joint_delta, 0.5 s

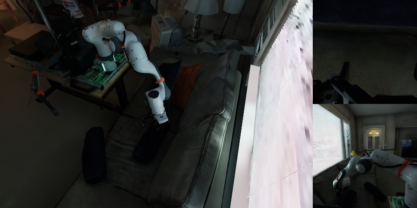R joints -17 70 -11 -75 27 161 -44, 702 -357 356, 29 -14 -95, 4 99 -13, 88. Camera 914 -950 1449, -27 58 -77, 91 42 0

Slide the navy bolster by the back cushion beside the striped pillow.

R516522490536503498537500
